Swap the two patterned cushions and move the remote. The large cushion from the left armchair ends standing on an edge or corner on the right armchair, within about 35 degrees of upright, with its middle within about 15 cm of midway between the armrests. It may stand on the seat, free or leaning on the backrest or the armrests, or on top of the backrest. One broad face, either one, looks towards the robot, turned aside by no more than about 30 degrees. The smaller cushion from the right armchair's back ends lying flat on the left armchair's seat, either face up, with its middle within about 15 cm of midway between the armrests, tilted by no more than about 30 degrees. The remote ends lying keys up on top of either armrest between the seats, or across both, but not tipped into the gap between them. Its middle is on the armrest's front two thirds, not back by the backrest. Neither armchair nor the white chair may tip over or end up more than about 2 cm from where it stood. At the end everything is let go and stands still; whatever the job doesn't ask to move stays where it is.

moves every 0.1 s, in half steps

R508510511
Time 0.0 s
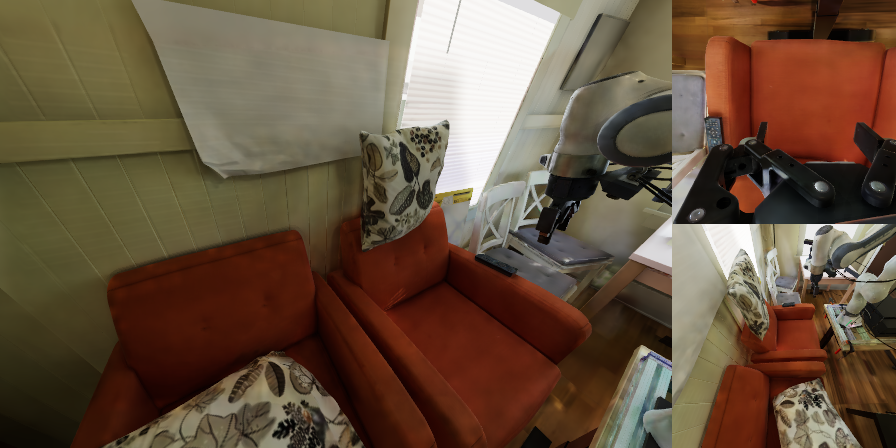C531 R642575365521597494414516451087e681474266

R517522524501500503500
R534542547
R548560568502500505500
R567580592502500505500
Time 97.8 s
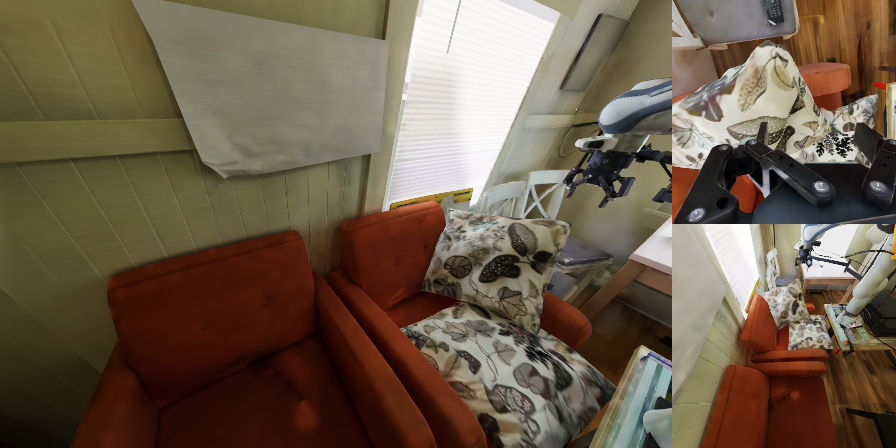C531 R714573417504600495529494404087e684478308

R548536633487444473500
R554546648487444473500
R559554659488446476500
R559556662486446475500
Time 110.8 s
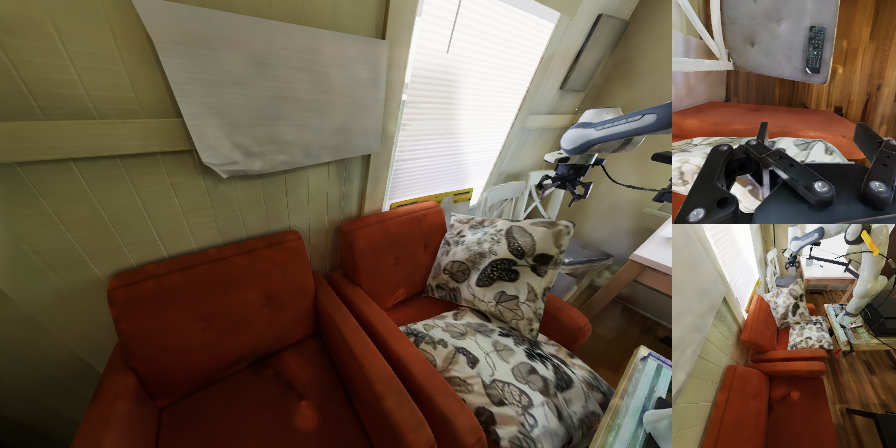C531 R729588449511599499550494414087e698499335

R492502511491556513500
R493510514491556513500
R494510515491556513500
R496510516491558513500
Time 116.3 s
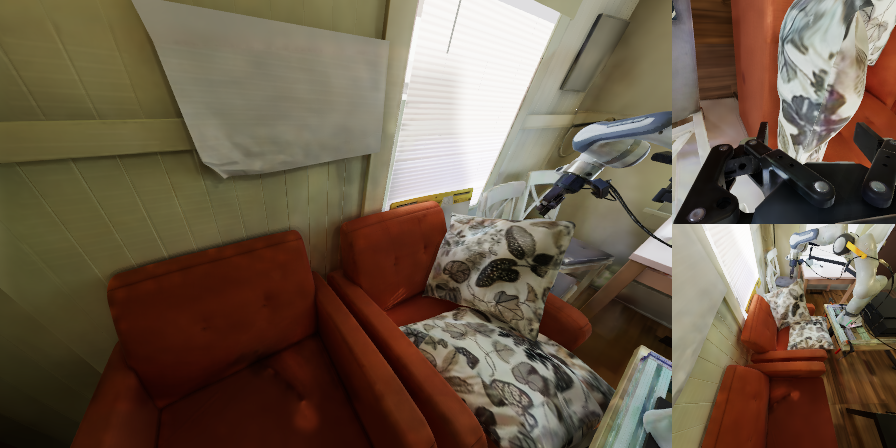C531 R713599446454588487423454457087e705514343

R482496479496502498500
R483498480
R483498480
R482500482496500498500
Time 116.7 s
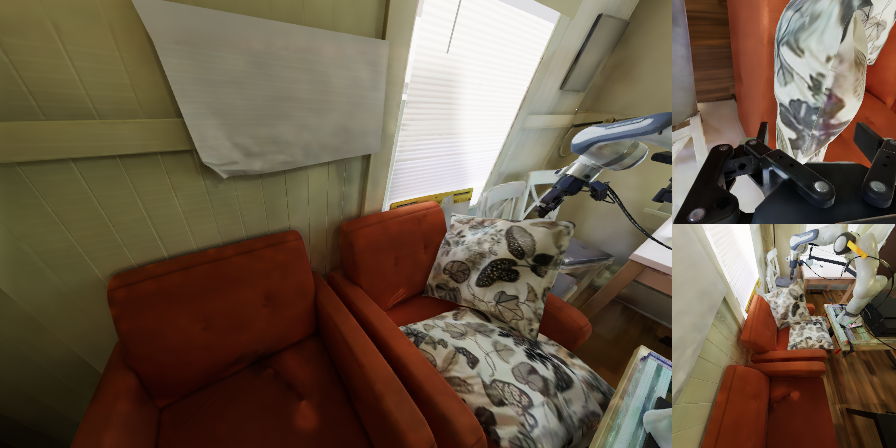C531 R712601444454588487422453458087e705512343

R484498483
R484498483
R486500484
R487500482
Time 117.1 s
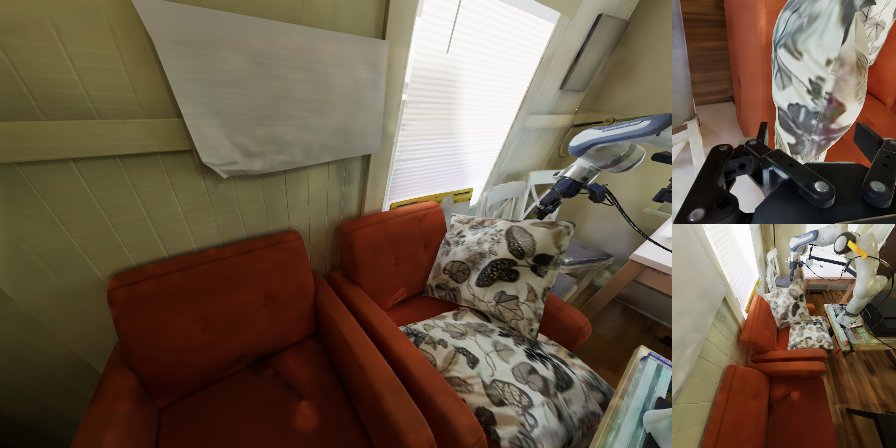C531 R711603443454588486422452459087e705512343

R485500481
R485500481
R485500481
R485500481
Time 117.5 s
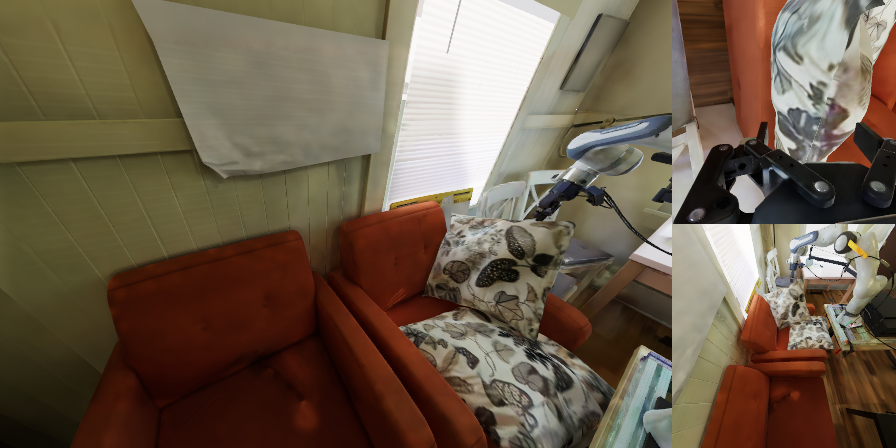C531 R710605442454588486422452460087e704511342

R485500481
R485500481
R485500481
R483502480
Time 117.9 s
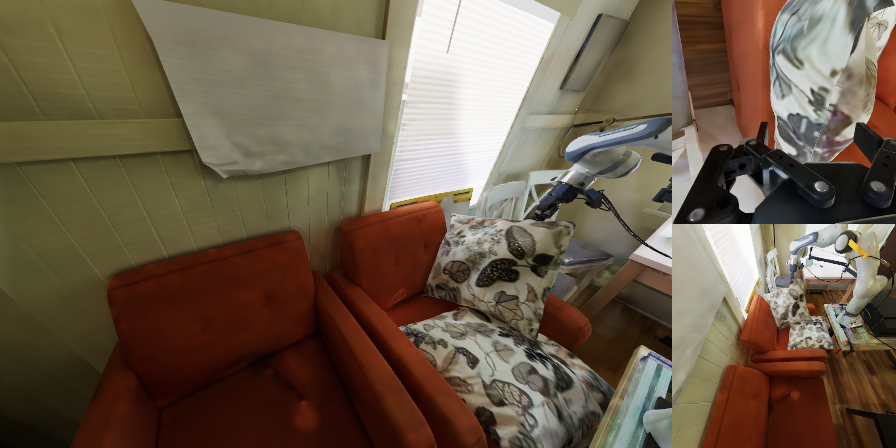C531 R709607441454588486422452460087e704510342

R485500481
R483500480
R484504478
R483508477
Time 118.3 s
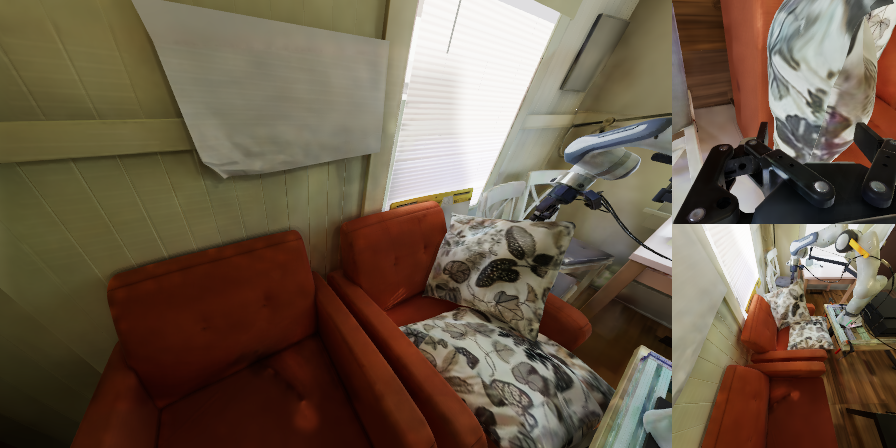C531 R708608441454588487421453461087e704509341

R482512475
R482516475
R483518473501494498500
R481520472501494498500
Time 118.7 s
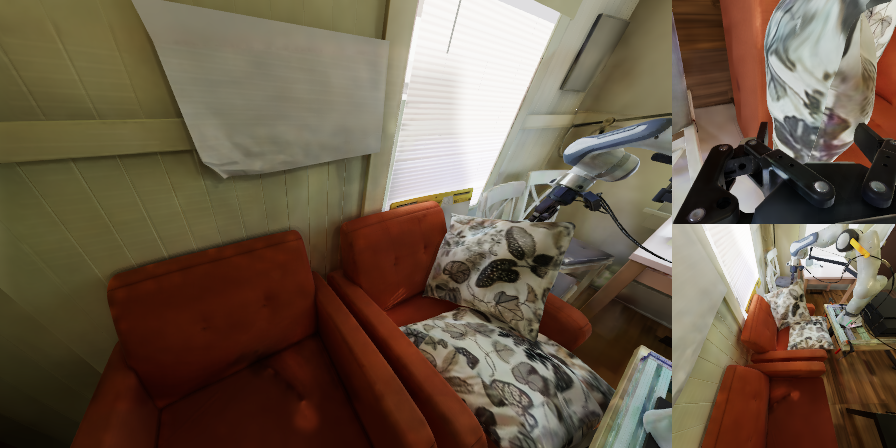C531 R707609441454588488421453461087e703508341

R480524469498492499500
R479524466498492499500
R479528466498492499500
R480530465498492499500
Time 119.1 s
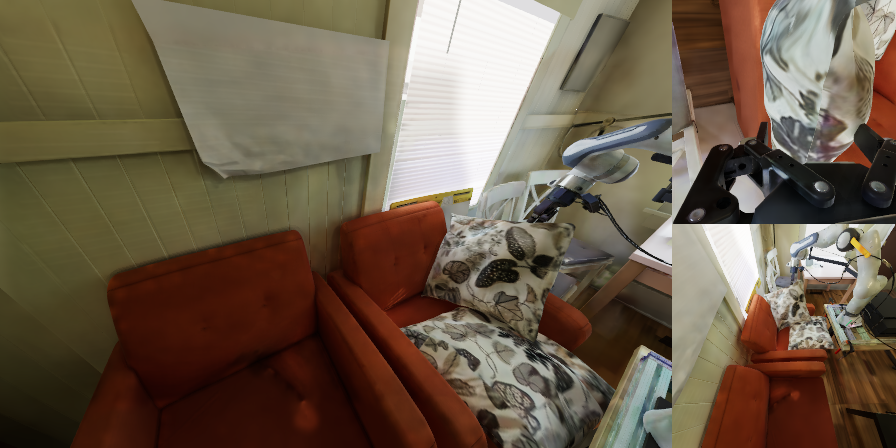C531 R706611440454588489420453462087e703508340

R478532464498490499500
R481526467498490499500
R485518472499490497500
R488512476501490498500
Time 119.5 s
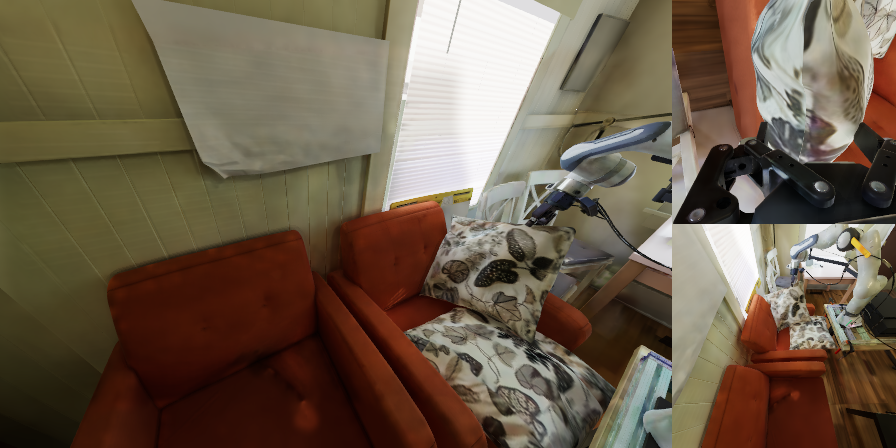C531 R705614438453588488420453462087e703507340

R491508479501490498500
R492504480501490498500
R494502481501490498500
R495500484501492498500
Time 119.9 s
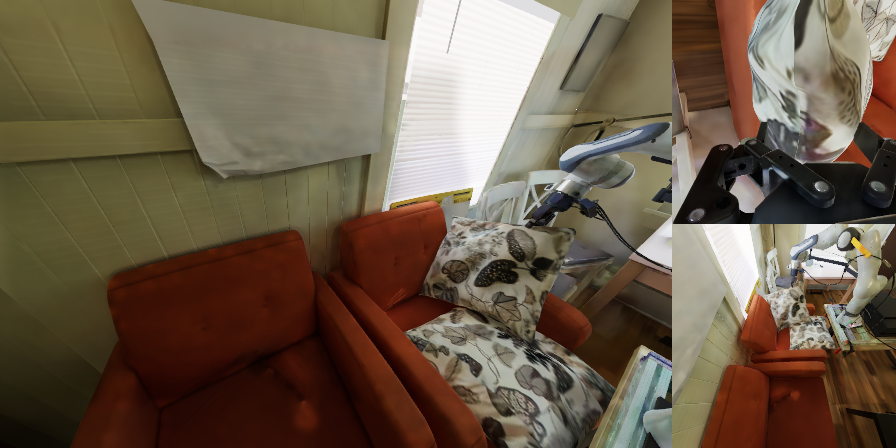C531 R704614437453588487421452461087e703507340

R498500487501494498500
R501498489
R504498493
R503498495
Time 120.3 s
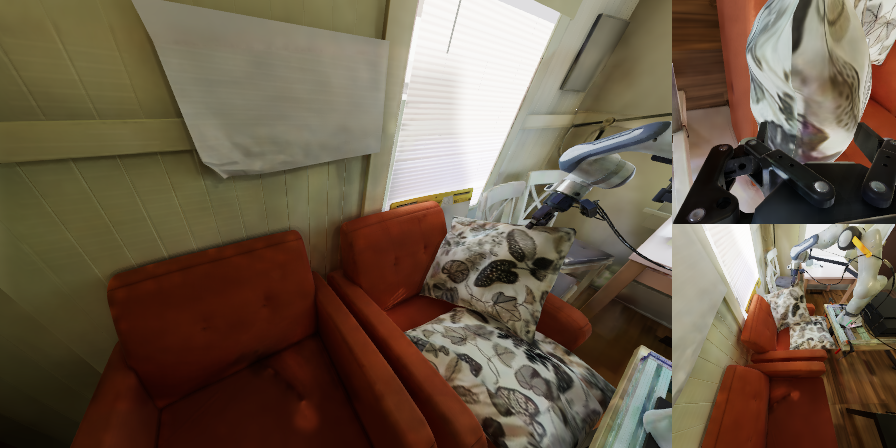C531 R703614436454588487422453458087e702506339

R505500496
R504500497
R504500497
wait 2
R496494495
R490490493
R485486490
R481482488
R477480488
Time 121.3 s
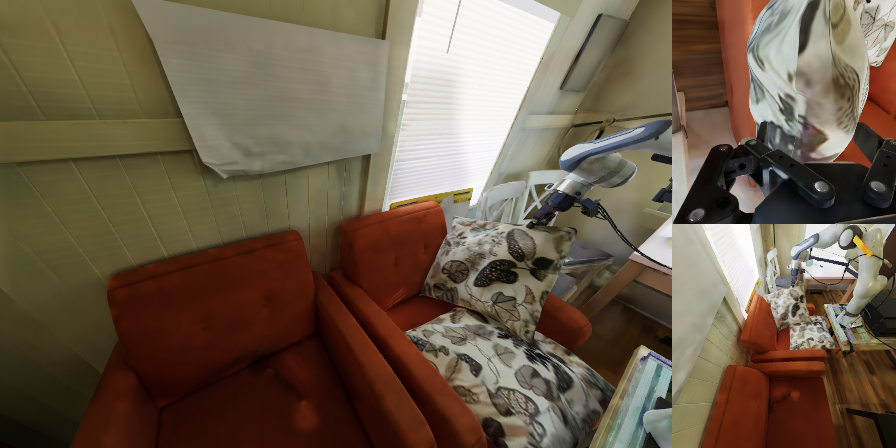C531 R702613435454588487422453458087e701504338

R474480489
R472480490
R469480490
R467482490
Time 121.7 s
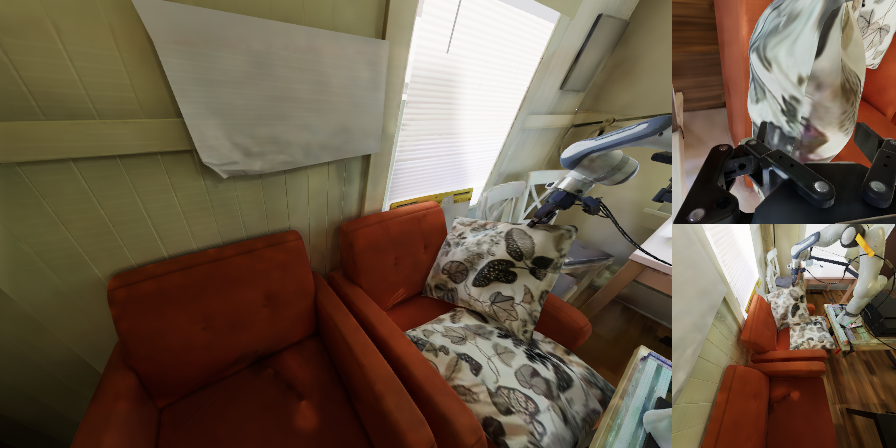C531 R700611433455588486422454457087e700502337

R466482491
R464482490
R463484492
R462484491
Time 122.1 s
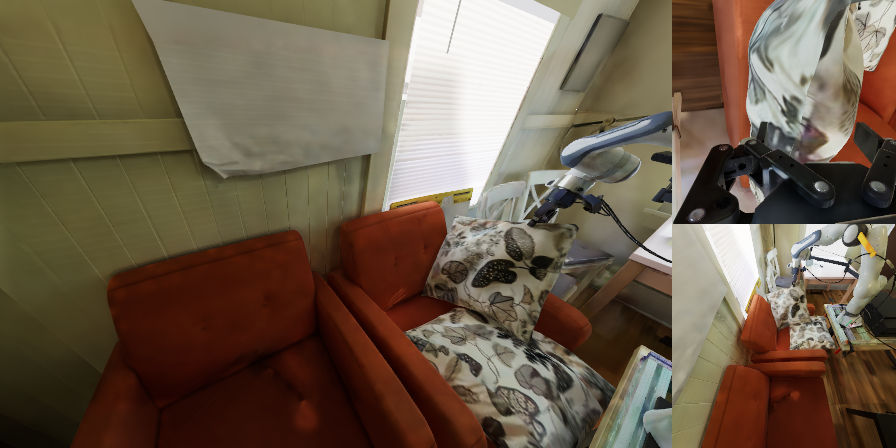C531 R698609431456589486423454456087e698499335

R459484492499506502500
R457484491499506502500
R455484490498508504500
R455486490498508504500
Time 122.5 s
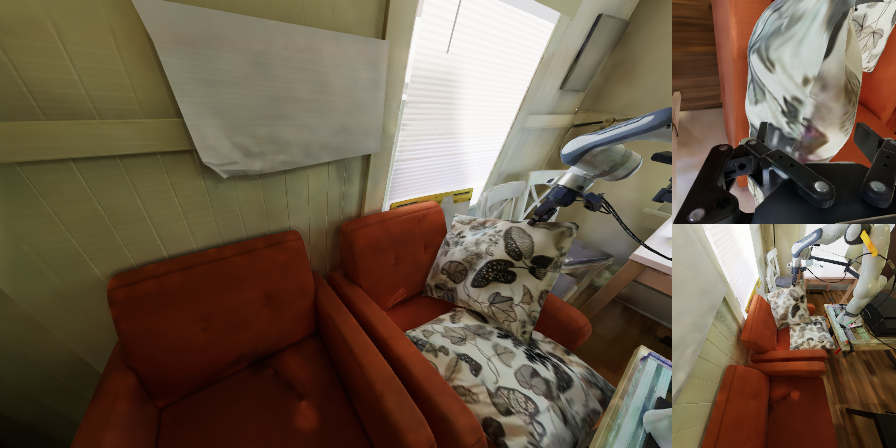C531 R696606430457589486422455455087e697497333

R455486490498508504500
R459490492497508505500
R458492494497508505500
R458492494497508505500
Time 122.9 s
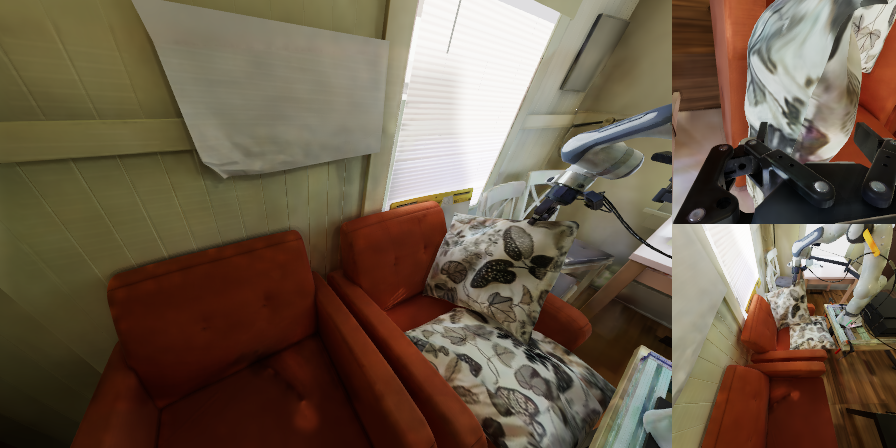C531 R695605429458589486422456455087e696495332

R456492493497508505500
R455492495497508505500
R457494496497508505500
R462498498498508508500
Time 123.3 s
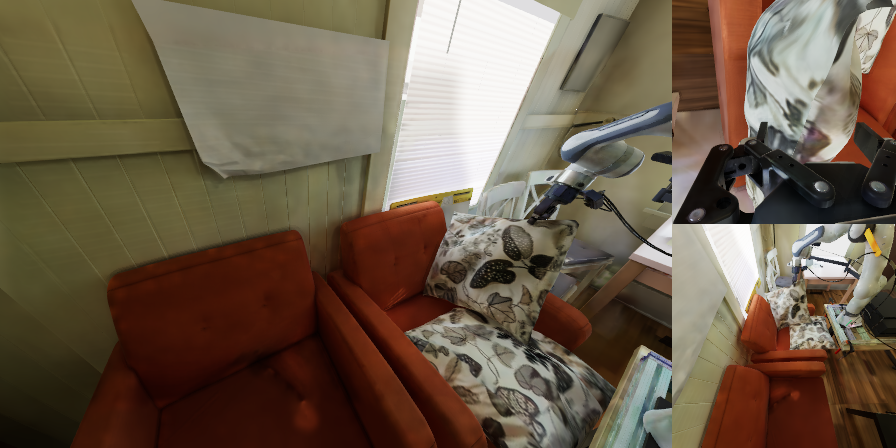C531 R693603428458590485422456455087e695494331

R466500500498508508500
R468502501498510508500
R470502502498510508500
R470500502498510508500
R468500501498508508500
R468500501498508508500
R462496498499508506500
R454494496499508506500
R449492494499508506500
